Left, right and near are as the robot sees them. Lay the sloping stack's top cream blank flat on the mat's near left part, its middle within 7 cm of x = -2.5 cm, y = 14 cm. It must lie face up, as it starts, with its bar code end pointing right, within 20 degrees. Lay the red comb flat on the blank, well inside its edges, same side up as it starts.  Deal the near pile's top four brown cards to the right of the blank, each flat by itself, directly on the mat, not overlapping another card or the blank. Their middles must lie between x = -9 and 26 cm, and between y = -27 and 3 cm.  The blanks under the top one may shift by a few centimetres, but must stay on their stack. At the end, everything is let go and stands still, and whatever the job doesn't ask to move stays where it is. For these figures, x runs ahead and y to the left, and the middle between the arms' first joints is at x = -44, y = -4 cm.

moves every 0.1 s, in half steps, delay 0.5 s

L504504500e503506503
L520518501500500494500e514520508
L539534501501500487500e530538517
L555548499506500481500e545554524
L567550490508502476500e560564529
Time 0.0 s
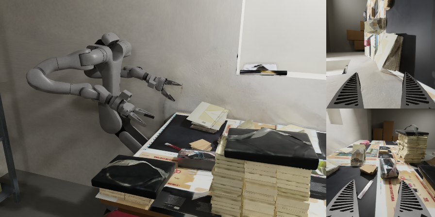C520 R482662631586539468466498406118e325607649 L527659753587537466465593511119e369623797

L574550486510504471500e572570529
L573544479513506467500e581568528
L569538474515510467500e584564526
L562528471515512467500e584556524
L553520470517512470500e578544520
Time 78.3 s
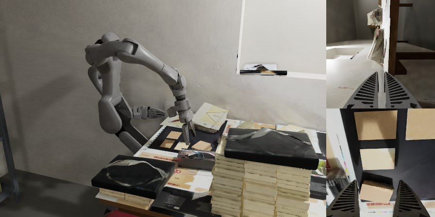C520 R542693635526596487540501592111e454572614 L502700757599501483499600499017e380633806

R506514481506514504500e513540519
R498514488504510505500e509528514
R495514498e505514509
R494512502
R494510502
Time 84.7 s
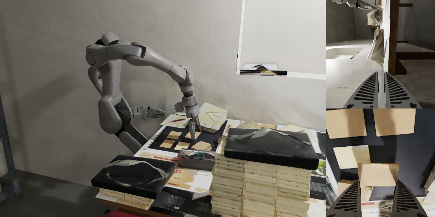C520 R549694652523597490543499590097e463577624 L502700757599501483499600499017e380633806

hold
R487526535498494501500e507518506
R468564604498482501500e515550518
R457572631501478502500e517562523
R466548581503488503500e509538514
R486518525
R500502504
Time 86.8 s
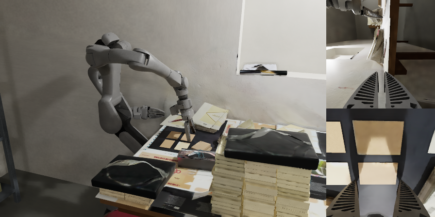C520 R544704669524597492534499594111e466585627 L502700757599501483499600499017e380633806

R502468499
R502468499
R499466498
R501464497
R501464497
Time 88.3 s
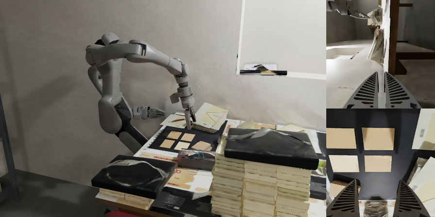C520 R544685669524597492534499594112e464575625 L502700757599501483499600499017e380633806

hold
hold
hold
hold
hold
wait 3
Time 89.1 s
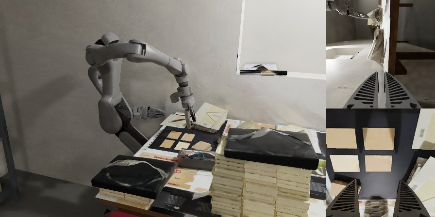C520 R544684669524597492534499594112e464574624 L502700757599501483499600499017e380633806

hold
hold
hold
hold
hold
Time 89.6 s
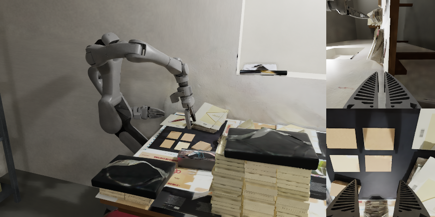C520 R544684669524597492534499594112e464574624 L502700757599501483499600499017e380633806

hold
hold
hold
hold
hold
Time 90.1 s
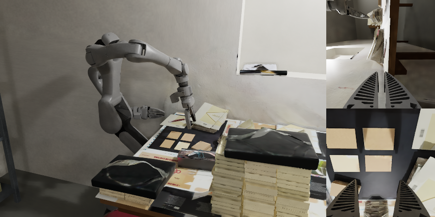C520 R544684669524597492534499594112e464574624 L502700757599501483499600499017e380633806

done
